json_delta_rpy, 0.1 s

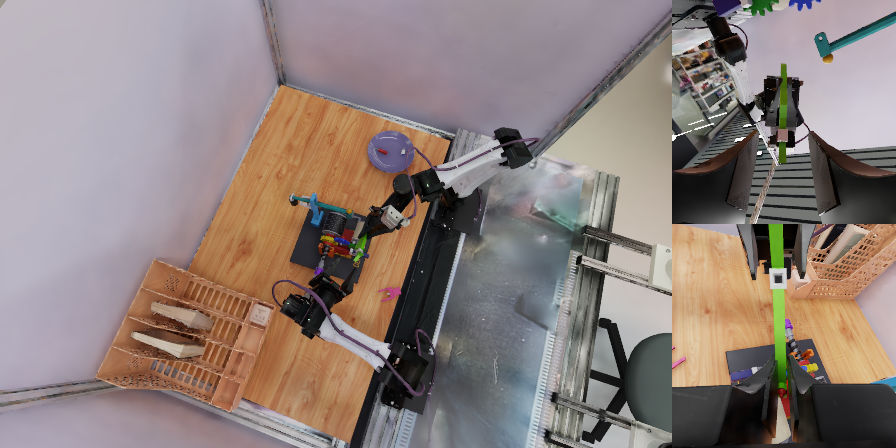R 243 -23 214, 35 92 -18, 89 -27 38, 9. L 265 83 230, -10 -92 -38, 91 -24 33, 47. Camera 214 303 1349, 10 -28 -95, -94 -34 0

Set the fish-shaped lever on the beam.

{"right": {"position": {"x": 1.5, "y": 0.1, "z": -4.6}, "rotation": {"roll": 0.1, "pitch": 0.4, "yaw": 0.2}, "grip": 0.00}}
